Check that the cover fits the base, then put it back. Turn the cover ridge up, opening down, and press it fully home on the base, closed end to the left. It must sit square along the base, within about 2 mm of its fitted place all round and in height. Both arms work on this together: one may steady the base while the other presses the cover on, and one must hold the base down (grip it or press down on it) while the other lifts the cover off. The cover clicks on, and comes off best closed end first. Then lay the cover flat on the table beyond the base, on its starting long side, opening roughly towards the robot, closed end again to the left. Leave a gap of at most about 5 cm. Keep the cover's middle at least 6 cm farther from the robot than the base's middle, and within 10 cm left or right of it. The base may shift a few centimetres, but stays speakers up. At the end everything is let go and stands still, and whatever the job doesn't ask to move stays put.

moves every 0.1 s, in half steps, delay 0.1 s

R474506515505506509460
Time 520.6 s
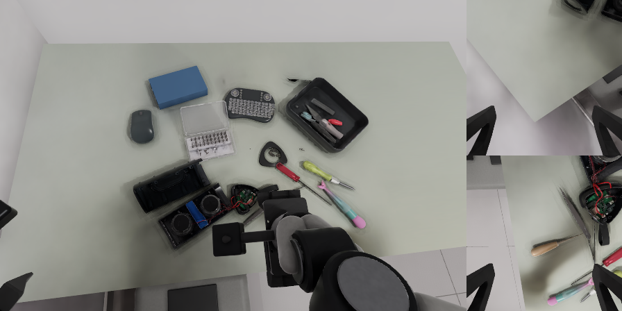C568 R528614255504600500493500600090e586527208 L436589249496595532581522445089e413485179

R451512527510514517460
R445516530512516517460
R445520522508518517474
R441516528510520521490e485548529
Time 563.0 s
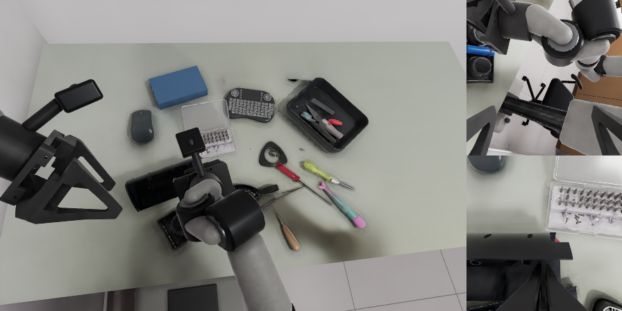C568 R492633291479582553593500538004e537605198 L470583266573561469541424449088e416503213

R498530504e482508482
R494532495
R492522499
R494516501
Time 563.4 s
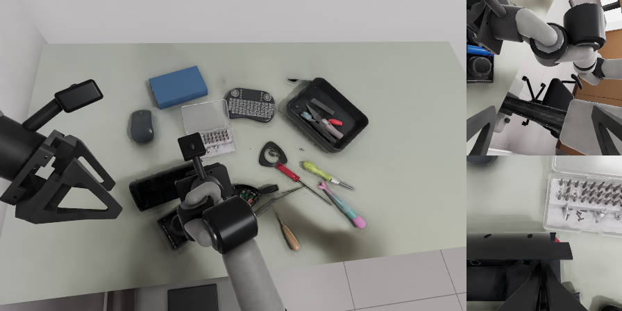C568 R492639291479582553593499537004e535606196 L470583266573561469541424449088e416503213

R496508502e481504490
R496508500e479506488
R492508497
R492506499
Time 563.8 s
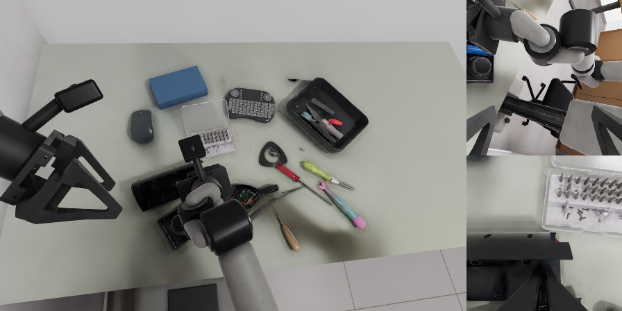C568 R492642291480582553593499537004e533607194 L470583266573561469541424449088e416503213

R496508502
R496508504
R496506502
Re486502495
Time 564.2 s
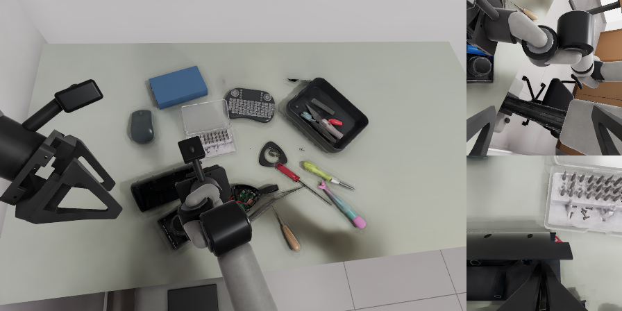C568 R492643292479582554593499537004e533607194 L470583266573561469541424449088e416503213

Re486502495
hold
hold
hold
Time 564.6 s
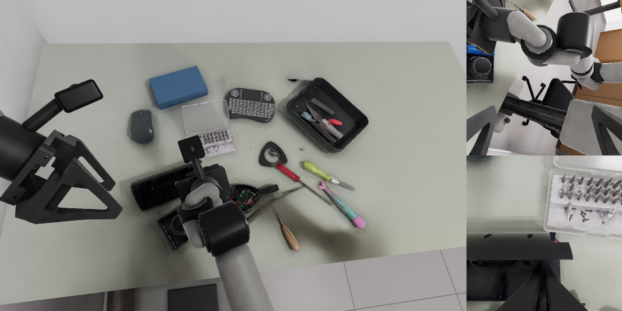C568 R492643292479581554593499537004e532607193 L470583266573561469541424449088e416503213

hold
R498502498500500500526
R498502498500500500526
R500500500500500498521
R504496504
R500498504
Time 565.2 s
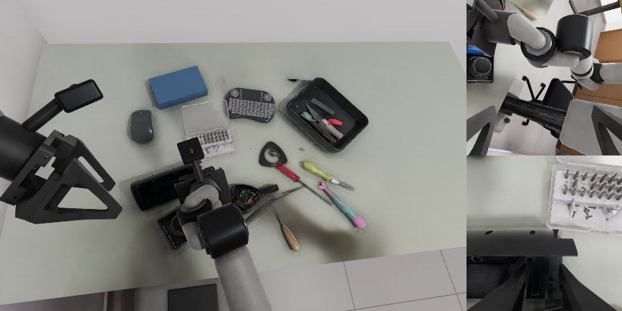C568 R491644292479582554593499537029e532607193 L470583266573561469541424449088e416503213

R500500502
hold
R505484492
R508470483
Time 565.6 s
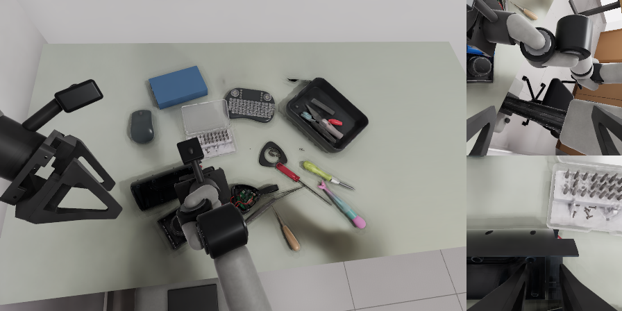C568 R491644291479582554593499537029e532607193 L470583266573561469541424449088e416503213

R510454477504500502500
R513454475
R513448469510500505500
R509432471517498508500
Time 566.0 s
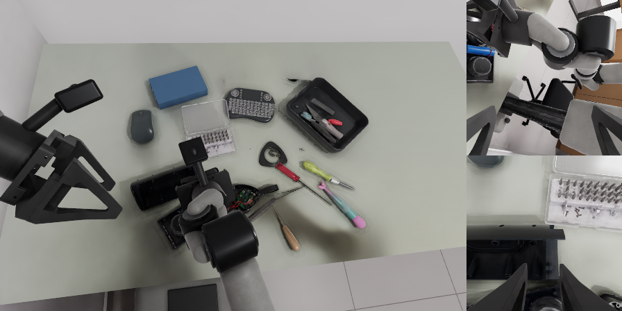C568 R493634288478580556593499537029e533608190 L470583266573561469541424449088e416503213

R504458476512498505500
R501490490
R500506496
R500504496
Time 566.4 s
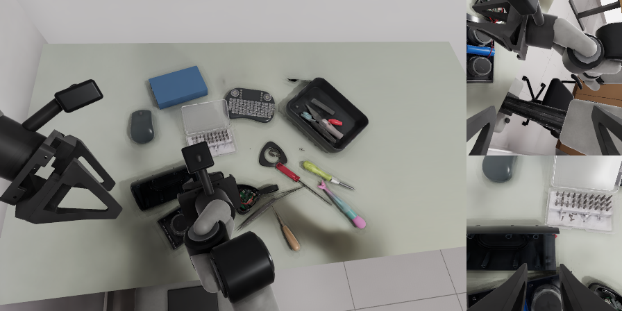C568 R494626285476575562593499537029e535608186 L470583266573561469541424449088e416503213

R500504496
R500504498
R500502498
hold
hold
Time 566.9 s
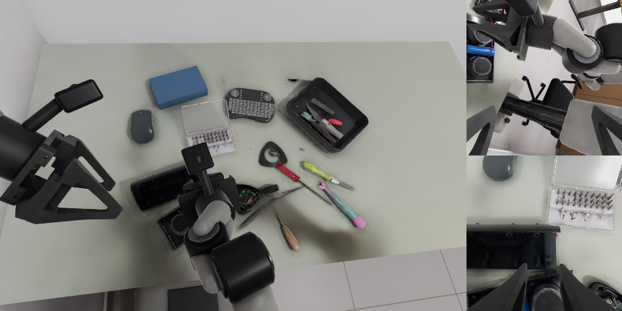C568 R494627285476575561593500537029e535608186 L470583266573561469541424449088e416503213

hold
hold
hold
hold
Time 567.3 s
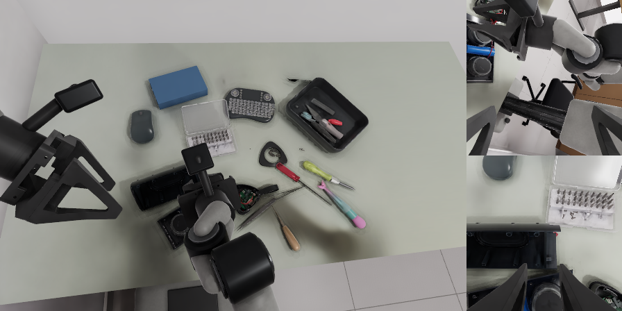C568 R494627285476575561593500537029e535609186 L470583266573561469541424449088e416503213

hold
hold
hold
hold
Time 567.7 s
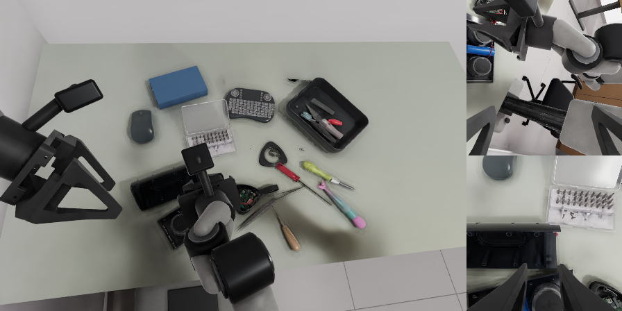C568 R494627285476575561593500537029e535609186 L470583266573561469541424449088e416503213

hold
hold
hold
hold
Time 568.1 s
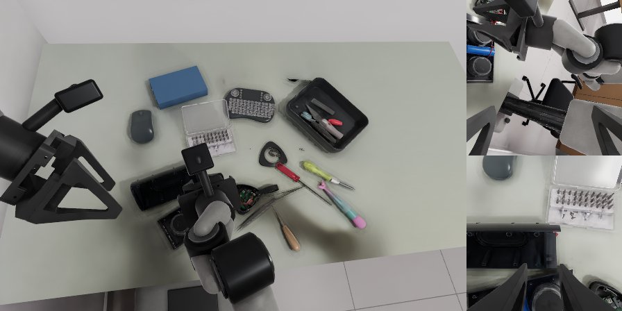C568 R494627285476575561593500537029e535609186 L470583266573561469541424449088e416503213

done
